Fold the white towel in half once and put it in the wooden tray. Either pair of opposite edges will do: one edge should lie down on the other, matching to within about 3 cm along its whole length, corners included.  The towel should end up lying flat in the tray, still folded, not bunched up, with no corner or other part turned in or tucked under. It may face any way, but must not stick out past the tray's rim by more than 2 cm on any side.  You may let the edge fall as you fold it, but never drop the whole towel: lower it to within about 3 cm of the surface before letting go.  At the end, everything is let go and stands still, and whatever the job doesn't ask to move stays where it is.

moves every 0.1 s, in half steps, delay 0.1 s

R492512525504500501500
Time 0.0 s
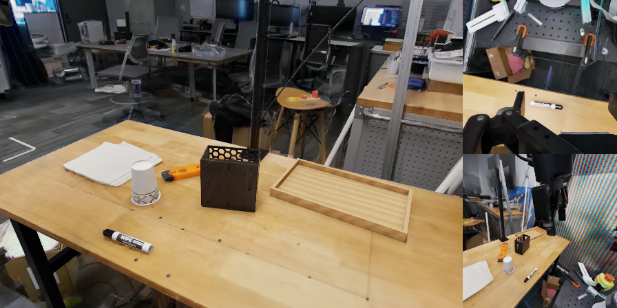C527 R421514348510595470406518528087e393435252

R485526550506500499500
R476538572508502500500
R469546585510504502500
R465548593510504502500
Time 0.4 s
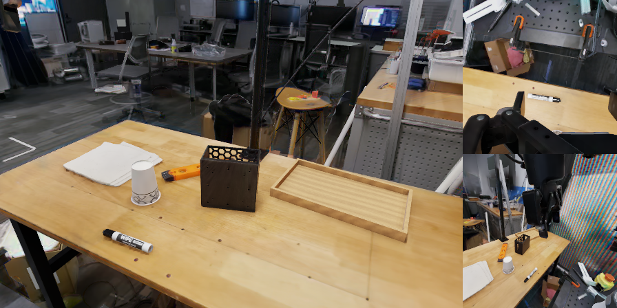C527 R419517354511596473406518528087e394434255

R472532570507504504500
R472528572507504504500
R470528579509504504500
R465532591512506503500
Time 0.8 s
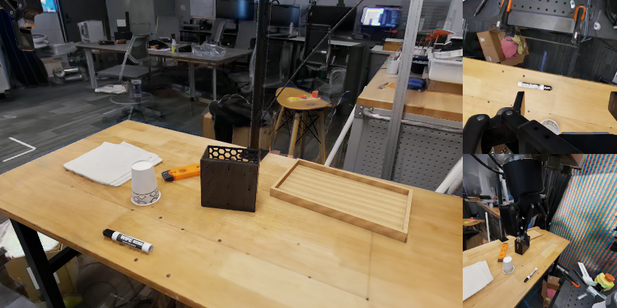C527 R416523364510597477406517528087e396432263

R470524571507506504500
R469528573507506504500
R470530579509504504500
R467534591511504505500
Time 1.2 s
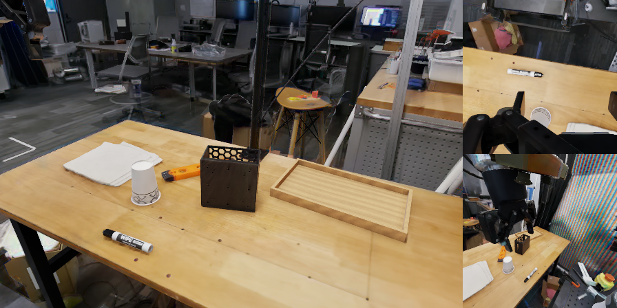C527 R413528373510598481406516530087e398430270

R472526572507504504500
R473528574508506502500
R474530580508506502500
R472534590510504500500
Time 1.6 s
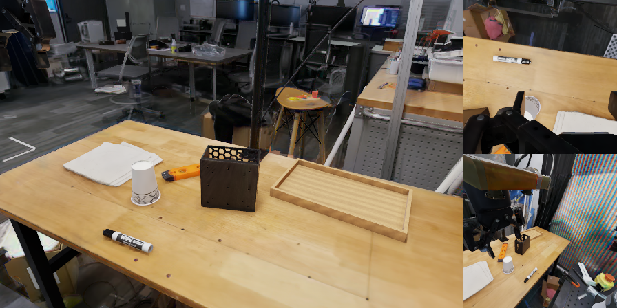C527 R409533382509599485406513531087e401430278

R481526574506504499500
R483530576506502499500
R484532582509504498500
R479536594511504498500
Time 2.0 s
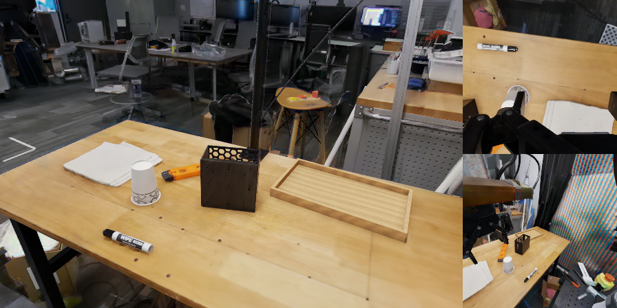C527 R405538393507599489406510533087e404430288

R483528574509502498500
R481530576508502500500
R482532582509502498500
R477536593511504498500
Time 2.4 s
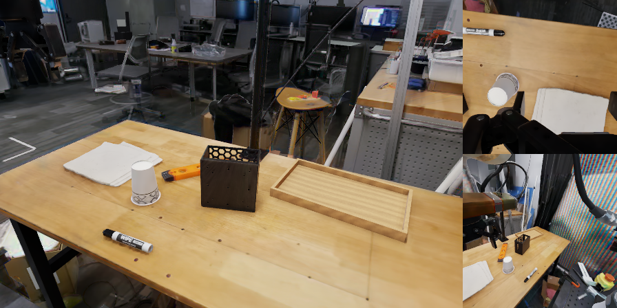C527 R402543403507600494406509533087e407431297

R481528576508504500500
R479532577508504500500
R479534583508502500500
R475538593511502498500
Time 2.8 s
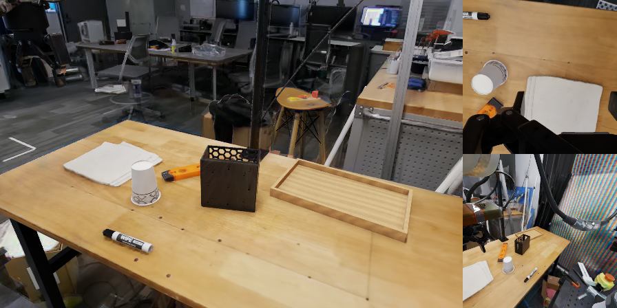C527 R399548413507600498406507534087e409434306

R479530575508502500500
R478534579508504500500
R479534585510504500500
R477538595513504499500
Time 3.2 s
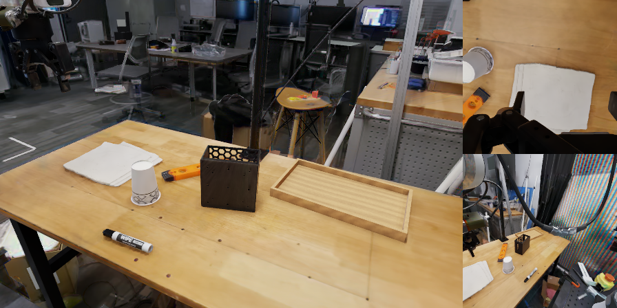C527 R396553423506600502406505535087e412438314

R483530576509504498500
R482534578509504498500
R483536586511504498500
R481538594513504499500
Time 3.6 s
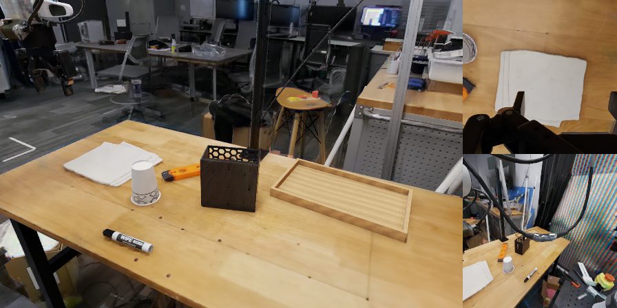C527 R392558433506600506407504536087e413443323

R484530578510502500500
R487530575508502500500
R491526570509502498500
R491524568509504498500
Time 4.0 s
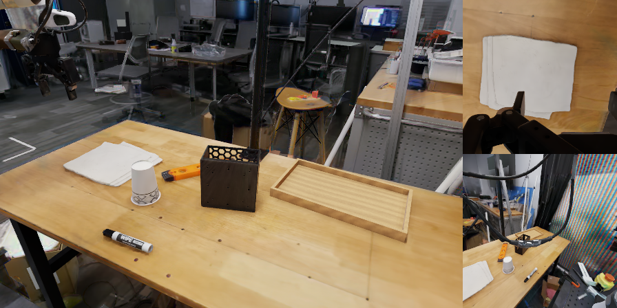C527 R389563442505599510407501536087e413448330

R490522561509504498500
R492518554507504497500
R496514546507502497500
R499510541507502497500
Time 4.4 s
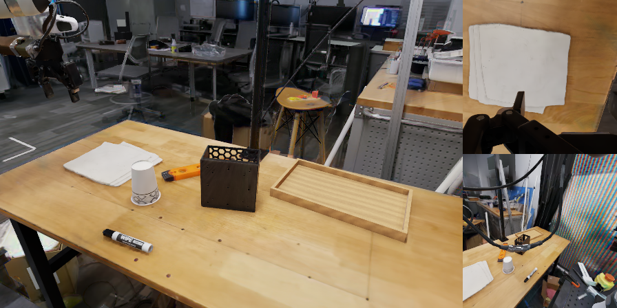C527 R387566448505599512407500536087e413452335

R500508537507502497500
R500508535505502497500
R500508535505502497500
R498508534505504497500
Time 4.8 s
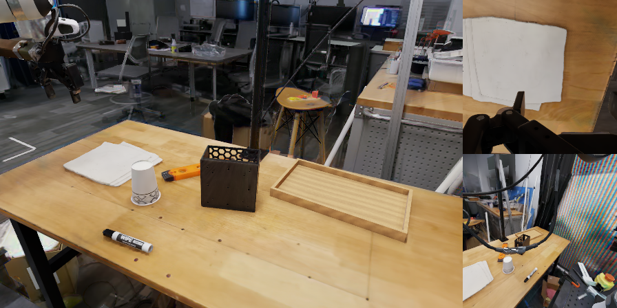C527 R386568452505599514407499536087e413455338

R502506529505504497500
R503504523505502497500
R506502518505502497500
R507500516503502495500
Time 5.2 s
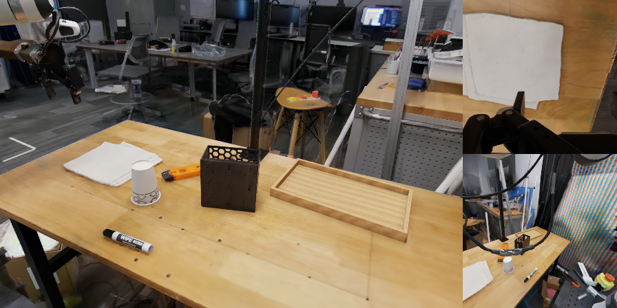C527 R385569454505599514407499537087e412457339

R507498514503502495500
R505498513
R504500511
R503500507
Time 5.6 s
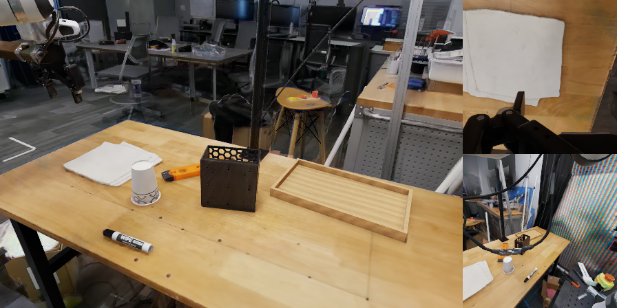C527 R386569455506599516407500537087e412457339

R503502505
hold
hold
hold
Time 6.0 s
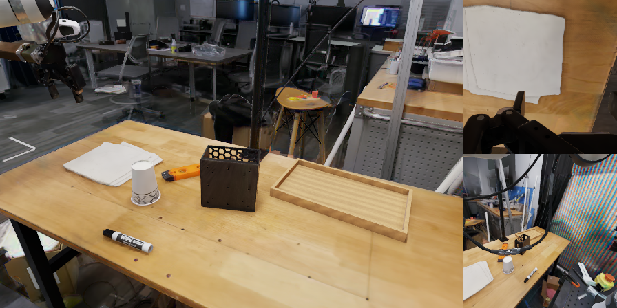C527 R386569456507598516407500538087e412458340

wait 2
R500526508500500500490
R502556517500500500490
R501564521500500502492
R499580531502498502486
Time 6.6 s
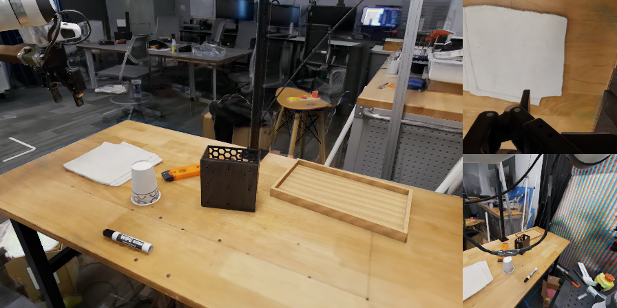C527 R387572456508598516407501538077e412459341

R500586537502498502486
R499592541502498502489
R498572536
R498574538502498500486
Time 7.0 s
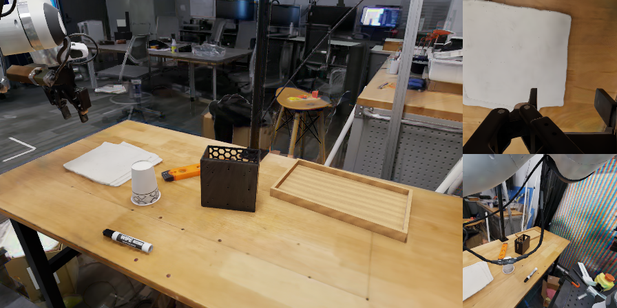C527 R387585459507599515407501537063e411467347

R499576541504498501486
R499580543504498501487
R500568537
R499566533502498502494
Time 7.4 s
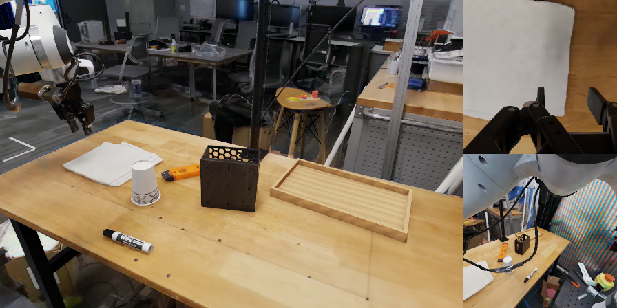C527 R387596463507599515407501537049e410476352

R500558529502498502494
R500550527
R501544525
R499536522
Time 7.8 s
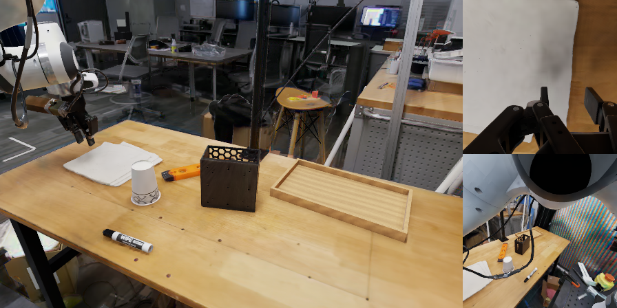C527 R387605465507599514407501537043e410484355

R500526518
R501522515
R501518513
R502518511
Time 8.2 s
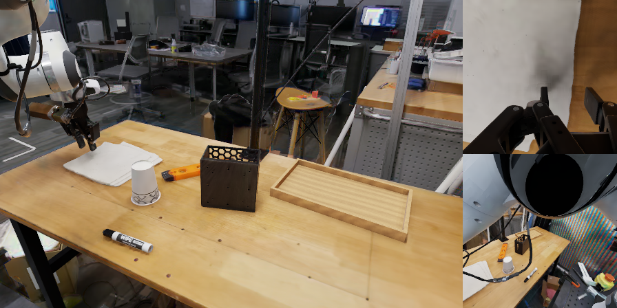C527 R387610467507599514407501538043e409488357

R500518508
R500518508
R500514508
R500508508
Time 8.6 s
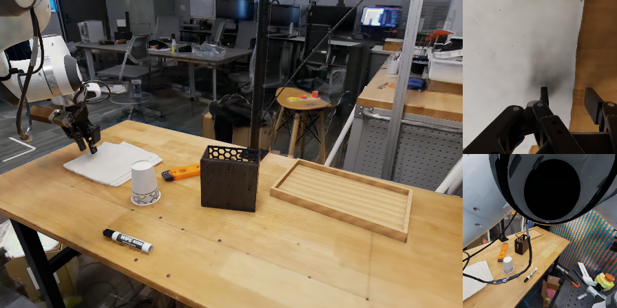C527 R387613467507599515407501537043e409490357

R500504508
R502500509
R503500507
R503500505
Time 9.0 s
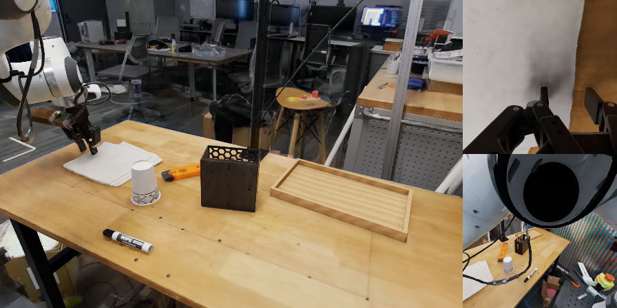C527 R387613468507599515407501537043e409491358

hold
hold
hold
hold
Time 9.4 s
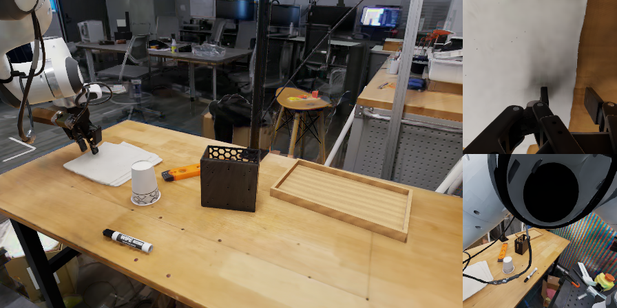C527 R387613468507599516407501536043e409491358

hold
R498500500500502500460
R498500500500502500460
R498500500500502500460
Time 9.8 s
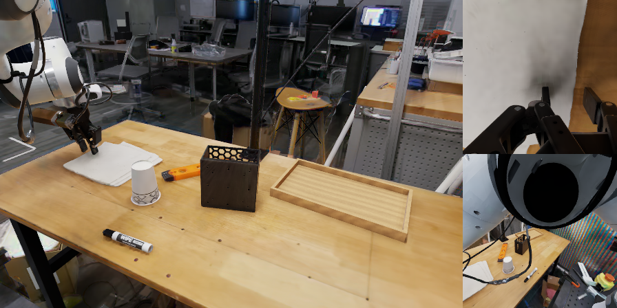C527 R387613468507599516407501536035e409492358

R498500500500502500469
R498500500500502500479
R498500500500502500488
R498500500500502500491
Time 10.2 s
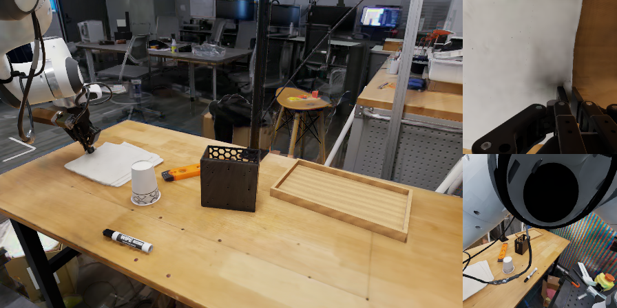C527 R387613468507599516407501536009e409492358

R498500500500502500491
R498500500500502500491
hold
hold
hold
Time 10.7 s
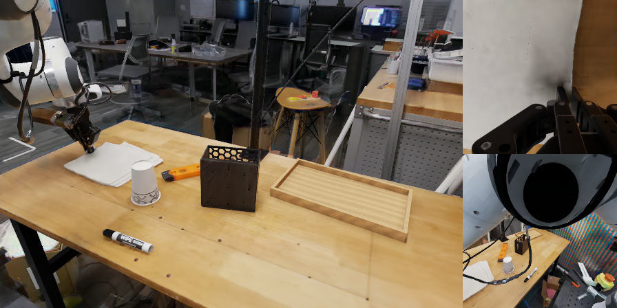C527 R387613468507598516407501536009e409492358

hold
R507470495
R514440491500502500491
R528402484
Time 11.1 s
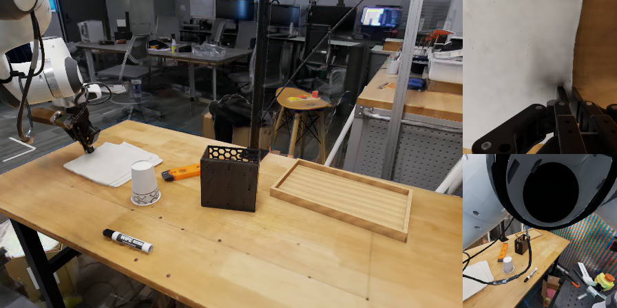C527 R387613469507598516407500537009e409491357

R541374470498504500491
R554358451496504501491
R562356434494504501491
R565360420493504505491
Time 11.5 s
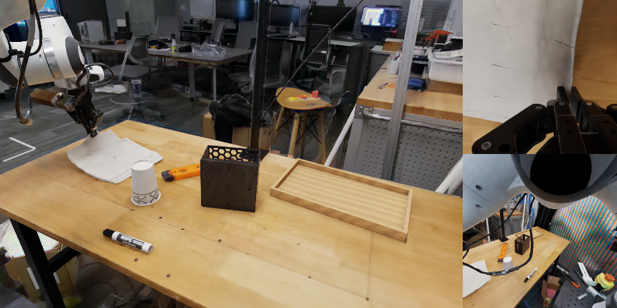C527 R392597471506598520408498540009e411481354

R565366412492502506491
R572382406494504509491
R578394399497504512491
R582432398499508514491
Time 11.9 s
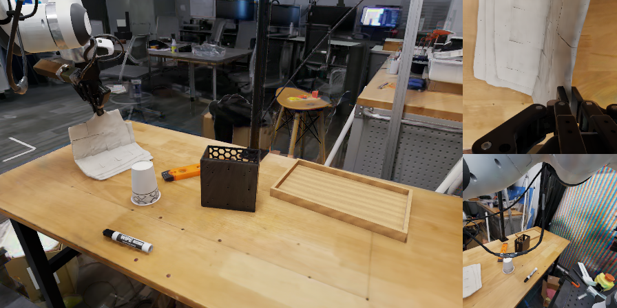C527 R402579467503598521411493545009e417467346

R582464400502510517491
R563488412503508515491
R541526425505508513491
R524554440509508514491
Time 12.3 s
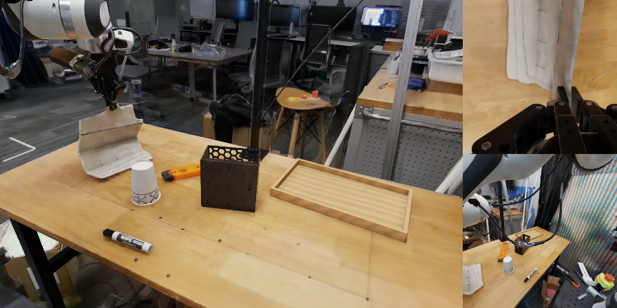C527 R416573458497597523416485553009e424457338

R509560451509506514491
R508570457507504514491
R510576463509504514491
R511574470509502514491
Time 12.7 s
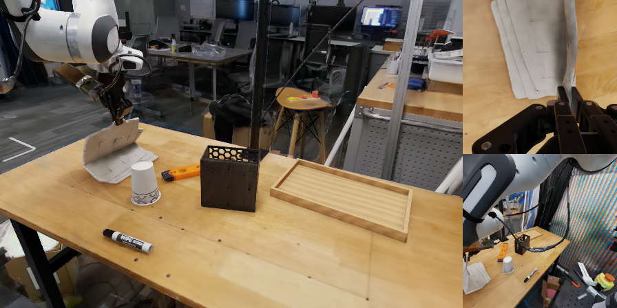C527 R420583452493596527421478557009e428458337

R515572471509500514491
R517562471508498512491
R514550474506496510491
R509538477505494507491
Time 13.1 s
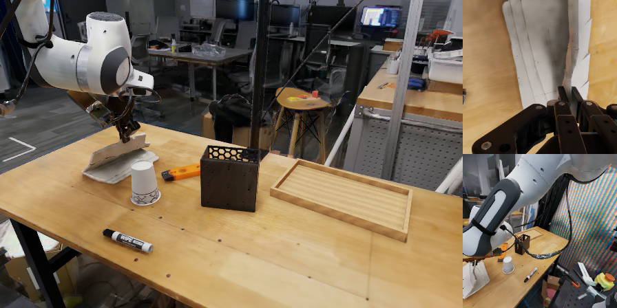C527 R424595449489594531425471559009e433463340

R502528480505494507491
R495514485505494505491
R493508484503494505491
R493506484503492505491
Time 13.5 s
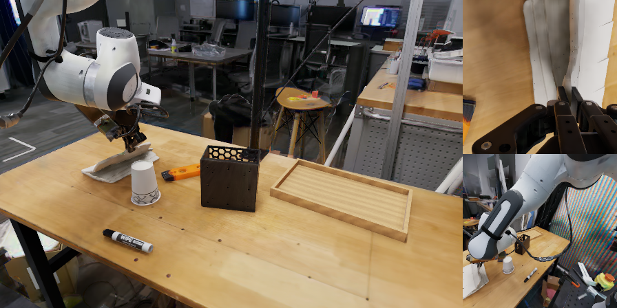C527 R427600448487594533426469560009e437466341

R493506484503492505491
R493508484503492505491
R495510485503494505491
R495510485503494503491
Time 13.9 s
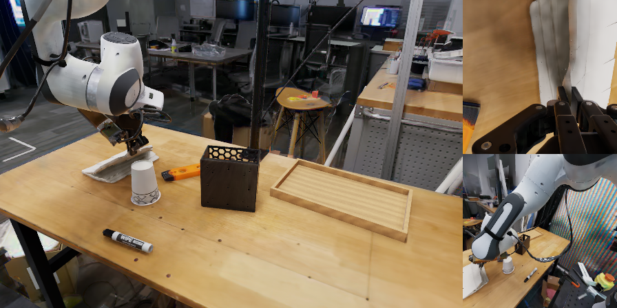C527 R429602447486593533426468559009e439468341

R491506486503494503491
R489500487503492503491
R488496489502492502491
R486492489502492502491
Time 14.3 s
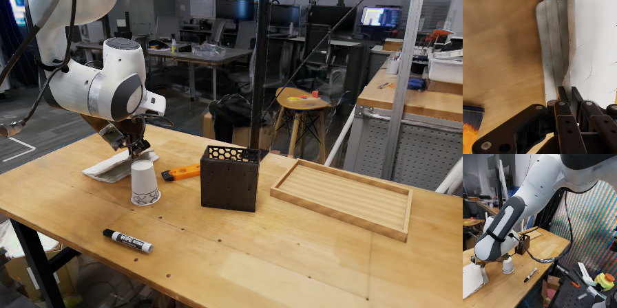C527 R430604446486593534427467559009e440469341

R486492489502494502491
R486492489502494502491
R490492490502494502491
R494494490
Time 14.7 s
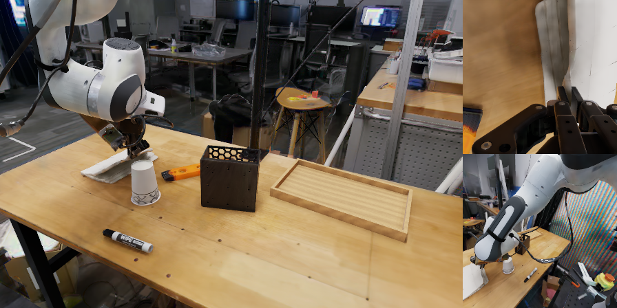C527 R429604446484593534426466558009e441469341

R497494493
R499496496
R498496498
R500496498
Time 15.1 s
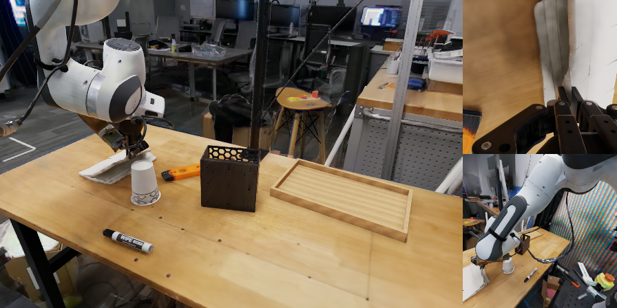C527 R428604445483592534425465557009e442469340

R500496498
R502496498
hold
hold
hold
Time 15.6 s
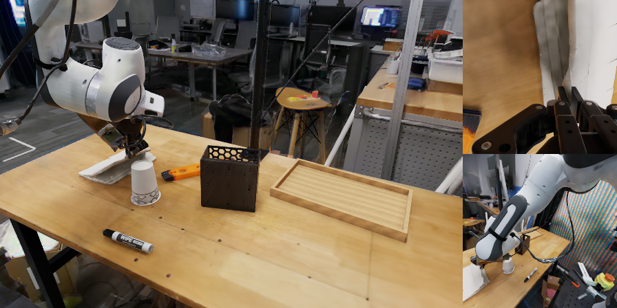C527 R428603445483592534425465556009e442468340

hold
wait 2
R500502500498500500535
R500502500498500500535
R500502500498500500534
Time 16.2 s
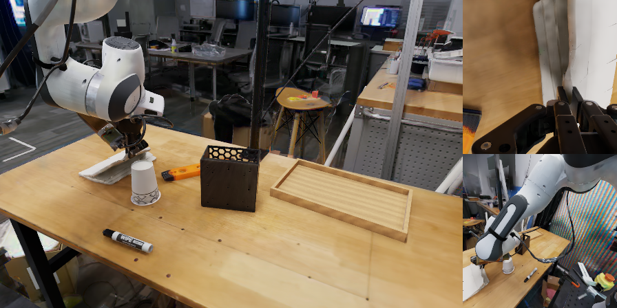C527 R428603445483592534425465556009e442468340

R500502500498500500525
R500502500498500500516
R500502500498500500507
hold
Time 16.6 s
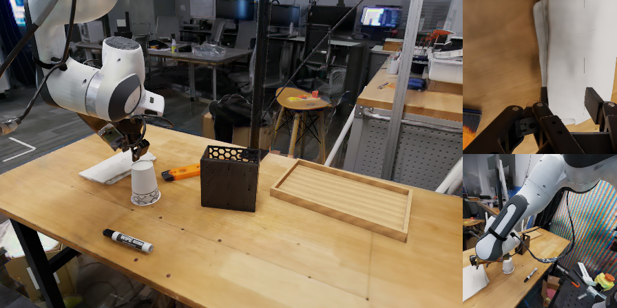C527 R428603445483592534425465556043e442468340

hold
hold
hold
hold
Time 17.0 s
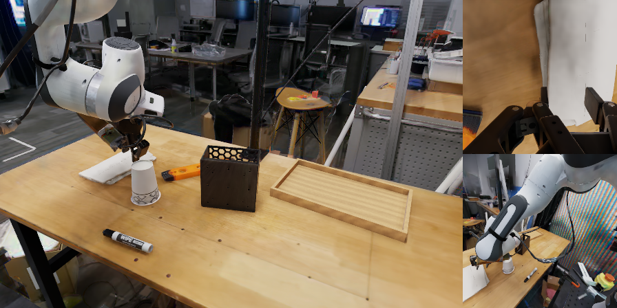C527 R428604445483593534425466556043e442468340

R502498502
R502498502
R503508503492502488500
R504518501484500478500
